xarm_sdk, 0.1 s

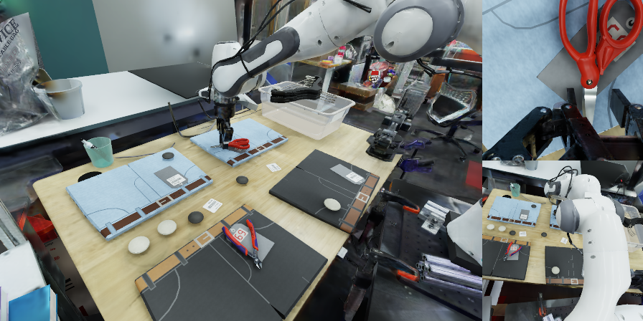R 757 -14 35, -2 1 -100, -79 62 2, 40. Camera 308 608 481, 42 -71 -56, -83 -55 7
arm.set_servo_cartesian([756.7, -14.2, 34.9, 178.8, 0.0, -128.0])
arm.set_gripper_position(388)

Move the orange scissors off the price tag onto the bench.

arm.set_servo_cartesian([760.2, -13.4, 33.2, 179.9, -0.1, -127.6])
arm.set_gripper_position(385)
